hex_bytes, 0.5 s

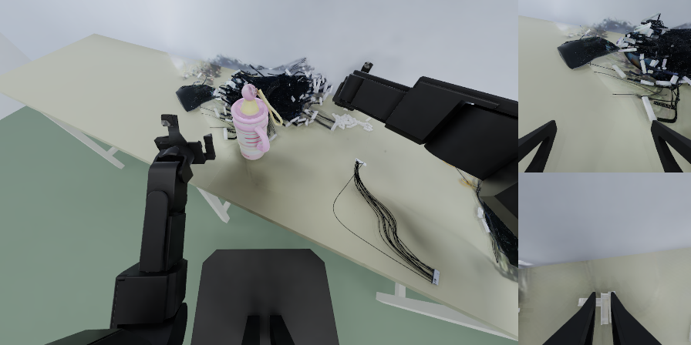R 344 418 554, 36 75 56, 84 0 -54, 15. L -196 375 339, 1 33 94, 100 -3 0, 99. Base. Camera 437, 0 86 50, 100 0 0

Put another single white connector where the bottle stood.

922A3F6EB6E18318F58D980080080080080080002A800800802
